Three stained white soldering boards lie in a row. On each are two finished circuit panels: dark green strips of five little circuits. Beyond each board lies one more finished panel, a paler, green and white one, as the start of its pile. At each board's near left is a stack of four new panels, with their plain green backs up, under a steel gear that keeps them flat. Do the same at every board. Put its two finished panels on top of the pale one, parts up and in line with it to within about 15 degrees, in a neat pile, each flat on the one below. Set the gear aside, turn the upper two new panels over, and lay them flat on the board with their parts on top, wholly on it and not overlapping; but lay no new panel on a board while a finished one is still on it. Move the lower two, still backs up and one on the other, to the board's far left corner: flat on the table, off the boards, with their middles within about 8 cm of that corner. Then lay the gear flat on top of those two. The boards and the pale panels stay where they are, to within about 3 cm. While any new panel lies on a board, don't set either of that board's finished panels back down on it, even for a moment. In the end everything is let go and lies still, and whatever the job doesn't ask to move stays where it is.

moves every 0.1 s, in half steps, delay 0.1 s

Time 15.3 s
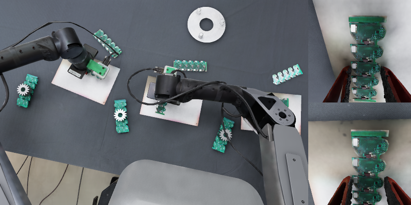C582 R508728288499600509597503476033 L442729316499600500452500412033

R510456508500484498490 L499460506500484500490
R521448520501470496490 L498458511500466500490
R534466534501450496490 L504474518500444500490
R544486546501432496490 L508486521500428500490
R554496552501426496490 L513496524500420502490
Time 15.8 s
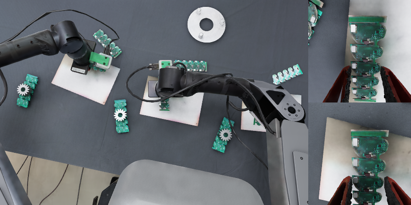C582 R509720292496599509600504508033 L444722318501600501482501402033

R556498553501422496490 L518496525498418502490
R556494553501422496490 L518496525498418500490
R554494554501422496490 L518496525500418500490
R552494552501422496490 L516496525500418500490
R554494552501422496490 L516496525500416500490
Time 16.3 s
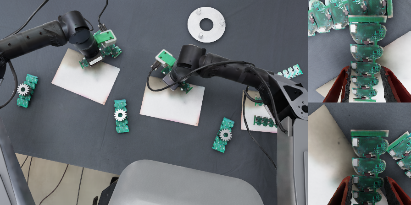C582 R520720304492599506564501577033 L448722324500600501557501418033

R549494549499426496490 L516494525500416500490
R549494547499430496490 L518496525498418500490
R534500536501450496490 L518496525498416500490
R521506524500470498490 L518496525500416500490
R506520509498484498490 L518496525500418500490
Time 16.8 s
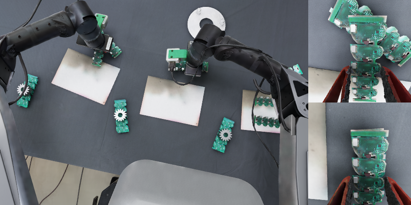C582 R532721315492600502508499600033 L453722330500600500599500484033

R502530500 L518496525500418500490
R499526494 L518494525500418500490
R499514496 L518494525500420500490
L515498521500438500490
R502496502 L511502514500456500490
